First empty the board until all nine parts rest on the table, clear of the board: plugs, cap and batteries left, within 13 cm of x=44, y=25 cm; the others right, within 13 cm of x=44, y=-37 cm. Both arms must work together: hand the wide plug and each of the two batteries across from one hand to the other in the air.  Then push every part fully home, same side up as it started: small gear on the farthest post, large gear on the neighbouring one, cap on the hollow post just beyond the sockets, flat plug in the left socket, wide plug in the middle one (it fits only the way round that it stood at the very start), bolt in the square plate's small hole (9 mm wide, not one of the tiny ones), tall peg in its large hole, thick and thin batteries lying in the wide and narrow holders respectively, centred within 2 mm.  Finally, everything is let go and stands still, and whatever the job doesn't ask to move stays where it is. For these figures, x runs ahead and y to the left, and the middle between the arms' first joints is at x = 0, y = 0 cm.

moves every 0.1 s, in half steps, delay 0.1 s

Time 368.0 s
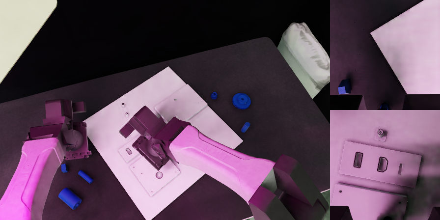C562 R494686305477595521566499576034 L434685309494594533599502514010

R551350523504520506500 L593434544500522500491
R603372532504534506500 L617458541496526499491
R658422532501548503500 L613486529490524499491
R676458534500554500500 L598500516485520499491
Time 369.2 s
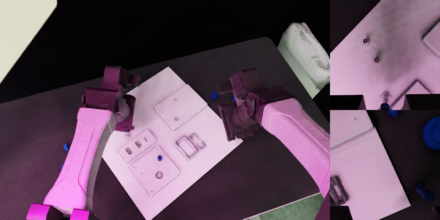C562 R551677320494596526598500520034 L466677324503594534599501488010

R564474536516520503500 L499520502
R552476532516516503500 L501516504
R532482525514510503500 L501514503
R515490518512504502500 L500514500
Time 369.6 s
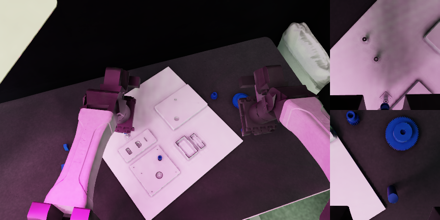C562 R562678323497595530600500508034 L466678324503594534599501488010

R504486514510500501500 L500514500
R501482515510500501500 L500514500
R501476517510500501500 L500510500
R501476517510500501500 L499506502
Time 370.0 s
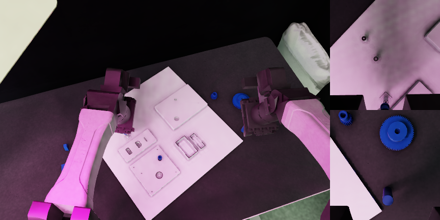C562 R563679323498595531600500506034 L466679324503594533599501488010

R501476515508500501500 L500506500
R502476513508498501500 L500504500
R500476513508500501500
R500476513508500501500
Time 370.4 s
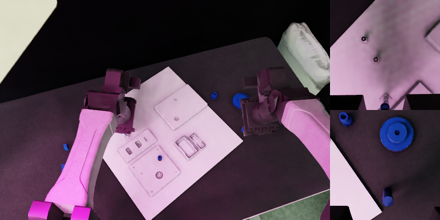C562 R563679324498595531600500506034 L466680324503594533599501488010

R500476513508500501500
R501478511508500501500
R501482509506500500500
R501488504
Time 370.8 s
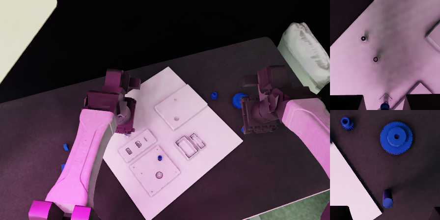C562 R563678325497594533600500506034 L466680324503594533599501488010

R501492503
hold
hold
hold
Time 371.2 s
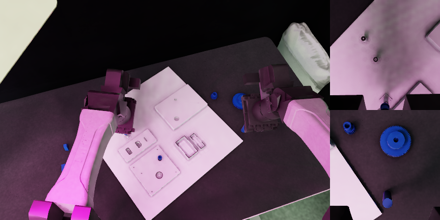C562 R563676325497594534600500506034 L466680324503594533599501488010

hold
R498514512 L500500500
R497526527 L503500499501498498491
R496538537
R496554543 L503502497501496498491
R497560528 L501502496
R497556514494498500500 L501502498
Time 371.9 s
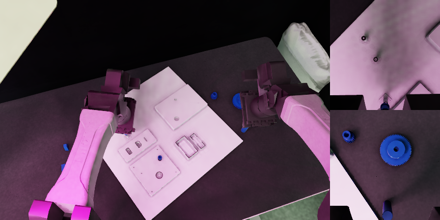C562 R563679330497593536600501506034 L466680324503594533599501489010

R497540508 L502498501
R499532504 L501496503
R499532497494500500500 L501496503
R499532496491500501500 L500496500
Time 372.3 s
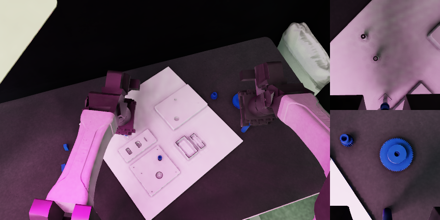C562 R563681332497593537600500507034 L466682324503595533600501490010

R498532493491500501500 L500494500
R498534493491500501500 L500496500
R498528493494500500500 L500492500
R500518494 L501490503
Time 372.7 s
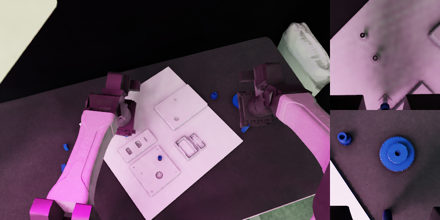C562 R563684332497594535600501507034 L466683324503595532600501490010

R500510494 L501488503
R500506494 L499488502
R500504494 L499488502
R499502496 L500490500
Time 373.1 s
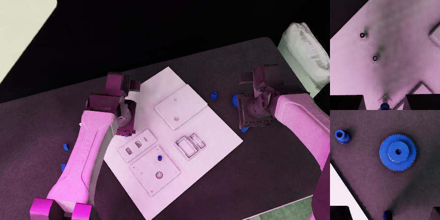C562 R563684332497594535600501507034 L466683324503595532600501490010

L500490500
L501490503
L501490503
L500490500
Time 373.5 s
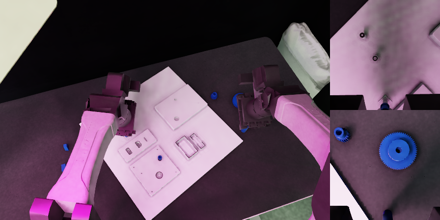C562 R563685332497594534600501507034 L466683324503594533600501490010

L499492502
L499492502
L500492500
L500494500
L500494500
L499494502
L499498502
L500502500
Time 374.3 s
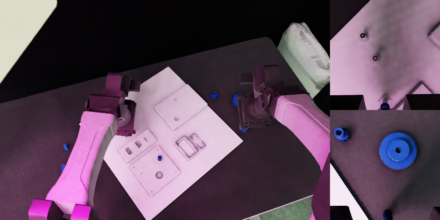C562 R563685332497594534600501507034 L466683324503594533600501490010

L500504500
L500506500
L500504500
hold
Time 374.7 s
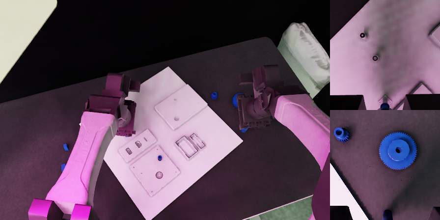C562 R563685332497594534600501507034 L466683324503594533600501490010

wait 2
L500504500
L500504500
L500508500
L500510500
L500508500
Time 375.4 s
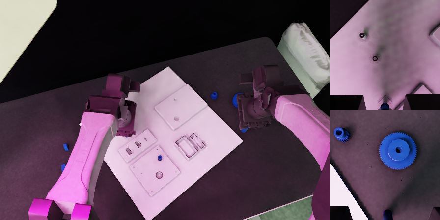C562 R563685332497594534600501507034 L466684324503594534600500490010

L500504500
hold
hold
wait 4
R500498500500500500467 L500500500500500500524
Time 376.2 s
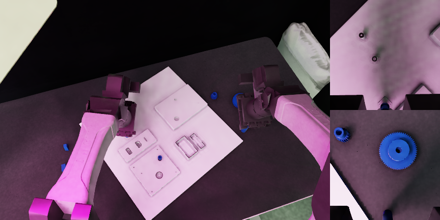C562 R563685332497594534600501507034 L466684324503594534600500490010

R500500500500500500467 L500496500500500500524
R500500500500500500480 L500494500500500500522
R500500500500500500488 L500492500
R500500500500500500488 L500468500
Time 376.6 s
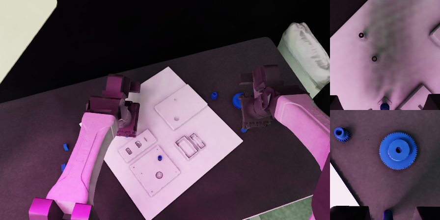C562 R563685332497594534600501507013 L466684324503594534600500490034

R500500500500500500488 L500446500
R498476499 L484406497504496499500
R496454499500498500490 L470384490507494498500
R469422485500488500490 L419426465502482501500
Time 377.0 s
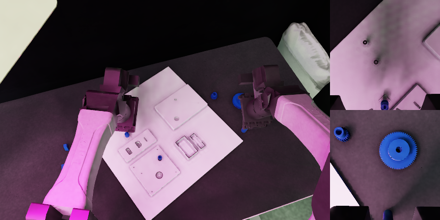C562 R563685331497594533600501507013 L466676325503593537600500490033

R443394475502480501490 L370466446500472500500
R401408454504466501490 L338510442496466501500
R374438435502454501490 L334538455497464501500
R363480418498450499490 L360546476502470501500
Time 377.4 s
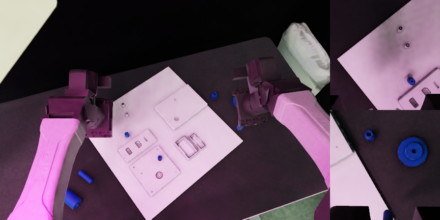C562 R553672328493593535598501517013 L448669316498593536600500504033

R365506411494450498490 L386542483504476501500
R372518409492452497490 L406528490506482502500
R374514418496452499490 L417516496508486503500
R379506428500456500490 L433510499508490503500
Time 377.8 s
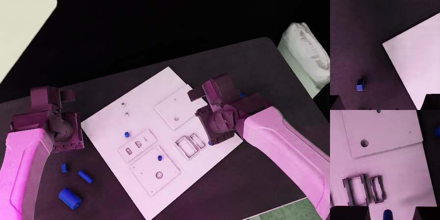C562 R526673312483594529587501548013 L428678310493594533598500521033

R382504435502458501490 L438510496507490504500
R392504445502464501490 L458514499505494504500
R398506453501468503490 L477514501
R406508466501472503490 L488506504
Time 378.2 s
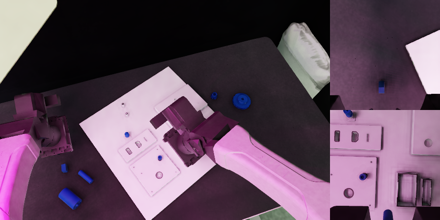C562 R508673300477594524573501568013 L422681309490593534597500526033

R410508472501476503490 L492502506
R420508480503478503490 L492498504
R427510484503482503490 L492498504
R448518493503488503490 L494498500
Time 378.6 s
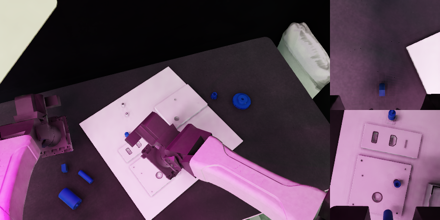C562 R497674293474594520563501577013 L421682310490593535597501526033

R463526503501494503490 L494498500
R476526509 L494498500
R484526509 L494498500
R487522506 L494498500
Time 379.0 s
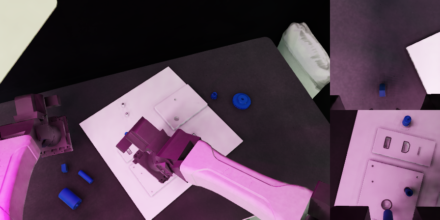C562 R494676293472594520561501579013 L421682310490593536597501525033

R492520504 L496498501
R495520503
R495520503
R496520501
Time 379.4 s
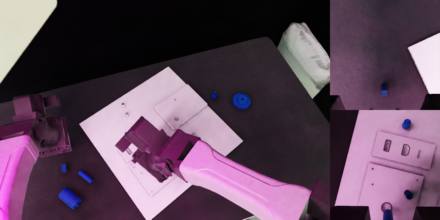C562 R493676294471593521561501579013 L421682310490593536597501525033

R496522501
R496518501
R498512499
hold
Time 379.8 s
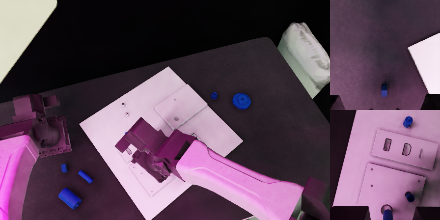C562 R493679294473594520561501579013 L421682310490593536597501525033

hold
hold
hold
hold
hold
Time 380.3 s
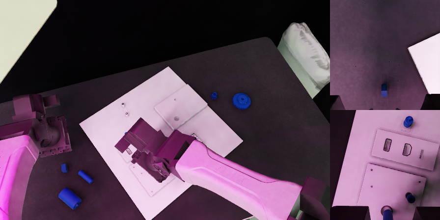C562 R493679294473594520561501579013 L420681310490593536597501525033

hold
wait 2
L497510509498498499495
R499500497499502502490 L492518523498496499495
L490528530
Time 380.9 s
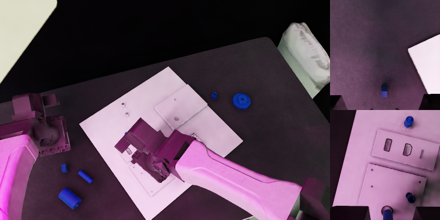C562 R493679294473594520561501579013 L420679312489592538597501525025

R499500497499504502490 L491550527494496498500
L498568506489496496500
R496498501 L499568496489496496500
L499554496492496497500
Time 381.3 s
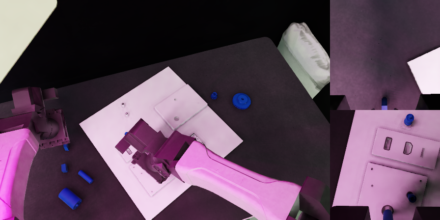C562 R493680293473594520562501578013 L419682316489592538597501525027

L499542496494496498500
R497500501 L499542496494496498500
L500542494492496497500
R500502500 L501542492492496497500
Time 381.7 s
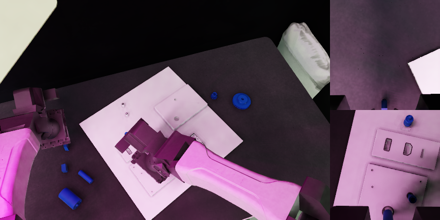C562 R492680294472594520563502578013 L419682316489591539597501526027

L501542492492496497500
L501540492492496497500
R500502500 L501532492492498497500
L499516496
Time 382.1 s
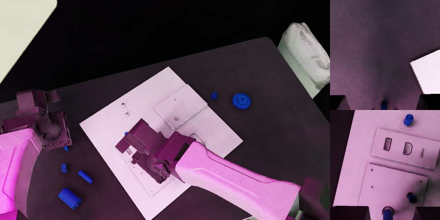C562 R492680294472594520563502578013 L419686316490593536596500527027

hold
R500502500 L498494499
L498494499
L498494499
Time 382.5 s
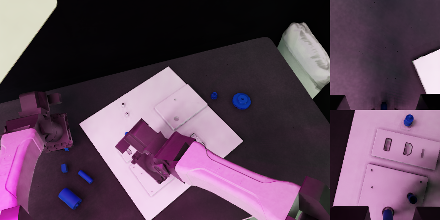C562 R492680294472594520563502578013 L419688315490593535596500527027

R500502500 L498494499
R500504500 L498494499
L500494500
R500504500 L500494500
L500494500
R500504500 L500494500
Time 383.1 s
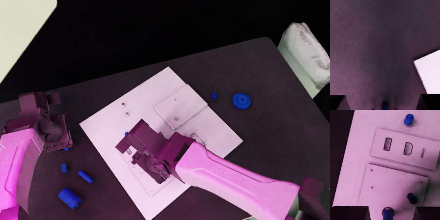C562 R492681294472594521563502578013 L419688315490593535596500527027

R500504500 L500494500
R500506500 L500494500
R500504500 L500494500
R500506500 L500494500
R503508499 L500494500
R503508499 L500494500
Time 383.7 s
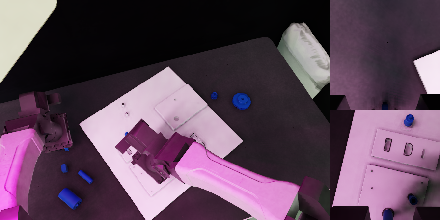C562 R492681294472594521563502578013 L419688315490593535596500527027

R502508501 L500494500
R500506500 L500494500
R500506500 L500494500
R500506500 L500494500
R500506500 L500496500
R500506500 L500496500
R500506500
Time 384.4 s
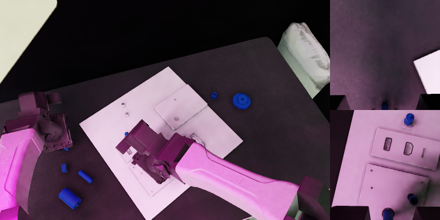C562 R492681294472594521563502578013 L419687315490593535596500527027

R500506500
R500504500
hold
hold
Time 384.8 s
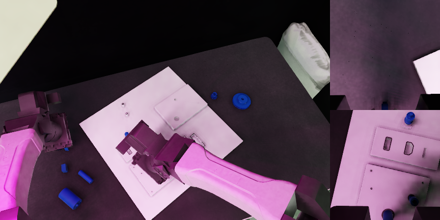C562 R492682294472594521563502578013 L419687315490593535596500527027

hold
R500502500
R500506500
R500510500
R500512500
R500510500
R500506500
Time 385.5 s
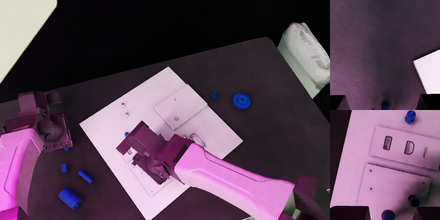C562 R492683294472594521563502578013 L419687315490593535596500527027

R500504500
R500504500
R500504500
R500504500
R500504500
R500504500
R500504500
R500504500
R500504500
R500504500
hold
R500500500500500500524 L500500500500500500473
R500496500500500500524 L500500500500500500473
R500494500500500500523 L500500500500500500486
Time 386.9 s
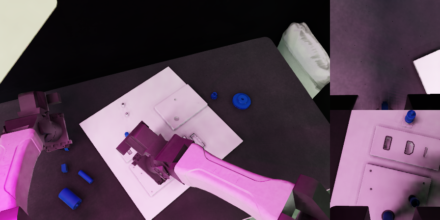C562 R492684294472594521563502578034 L419687315490593535596500527007

R500490500 L500500500500500500494
R500466500 L500500500500500500494
R500442500 L500500500500500500494
R508402509502502501500 L502476501
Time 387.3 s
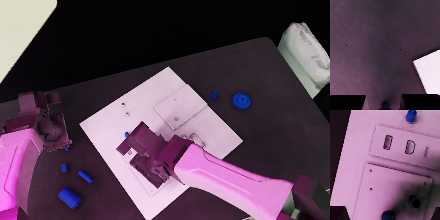C562 R493684293472594520563502578037 L419687315490593535596500527007

R511364518503504503500 L504452499
R542386558512516508500 L553440499502488501494
R578420589518528510500 L599434499504478501494
R613462616520538509500 L640448496504468501494
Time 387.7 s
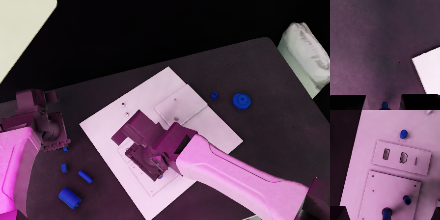C562 R494671300469592524567503575037 L421681314487593534595502532007

R619490628524540510500 L671472492503464499494
R606498632528536511500 L662498482497460497494
R592492634533534515500 L636512478494454498494
R583480644539534517500 L610512480496456499494
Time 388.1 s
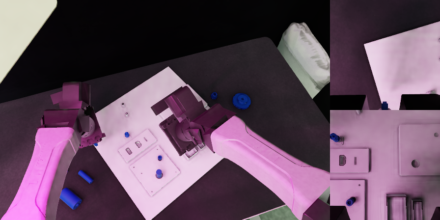C562 R512675316474590534581501559037 L448676314485592535592500540007

R583480648540534518500 L592510484497456501494
R580486640537532515500 L579510491497462501494
R578498634534530513500 L571510496499466502494
R570508618528528510500 L552526503499476502494
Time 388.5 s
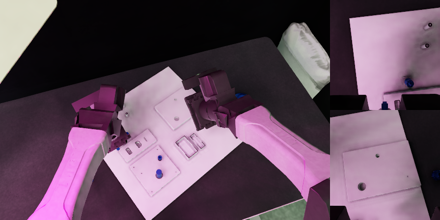C562 R528676339476580555592500540037 L464674312479592532583499556007

R566510604525526508500 L534548501496482501494
R556504590520522509500 L513558500493488502494
R550498584520520509500 L504556499493492502494
R542494571518518508500 L502550501495494503494
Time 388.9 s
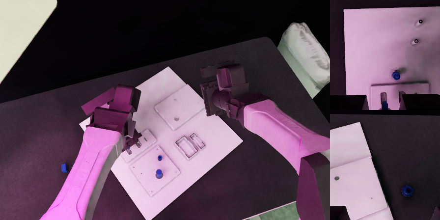C562 R536681350480575563595500530037 L469675311478592531580499560007

R533490564516516508500 L503544503495496503494
R520486549515510507500 L504538508
R511488535511508504500 L506536508
R506482527509506503500 L506536508
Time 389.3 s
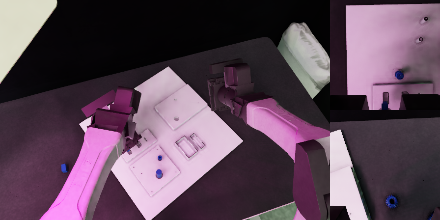C562 R541685357483572568597501524037 L468677311477593530579500561007

R506480521508504503500 L506534508
R508482515504504501500 L504528508
R508484513 L504514508
R509486511 L502500507
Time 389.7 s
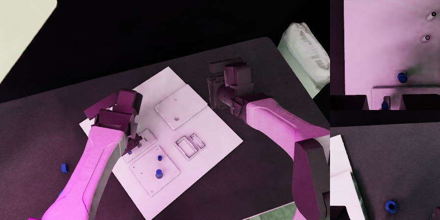C562 R541684358482570569597501524037 L468682311476593527578502562007

R509484511 L502494507
R507484511 L501494504
R507484511 L501494503
R504490506 L502494501
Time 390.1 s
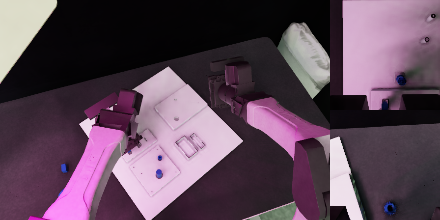C562 R541683360483569570597501523037 L468682312476593528578501562007

L500496500
R502504494 L500496500
R502504494 L502496501
R501502496 L500496500
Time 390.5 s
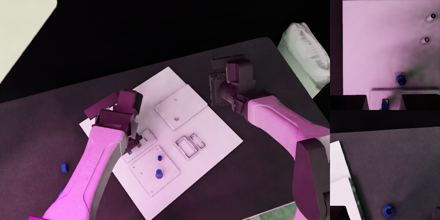C562 R542682360483569570597502522037 L468682312476593528578501562007

L500496500
L502496501
L500496500
L500496500
R497504514 L501498498501498498494
R495508528 L503498499503496499494
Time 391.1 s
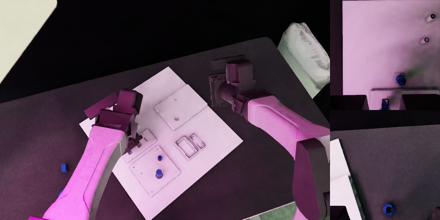C562 R542682360483570569597502522037 L468682312476593528578501562007

R494516536 L503500499503492497494
R496522532 L503500497503492497494
R498524518 L501502496501494496494
R501522511 L500502494
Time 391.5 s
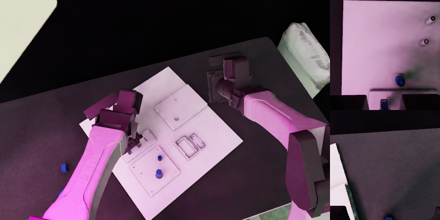C562 R541685364483570569597502522037 L468681312476593529576500564007

R502512507 L501504492
R501504509 L501504492
R499500508 L501504492
R499498508 L499506491
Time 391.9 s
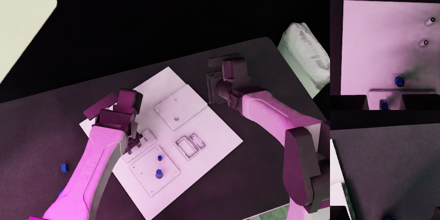C562 R541687364483571568598502522037 L469681312476593529576499565007

R499498508 L499506491
R499498508 L501504492
R500500506 L501498496
R501500504 L502494501
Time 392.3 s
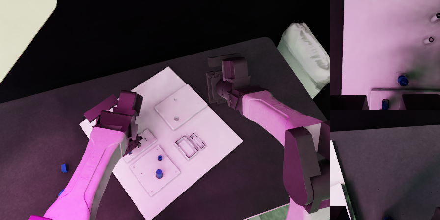C562 R541687365483570569598502522037 L468683311476593527576500565007

L502496501
R501506498
R501506496 L503504499
R501506496 L501506498
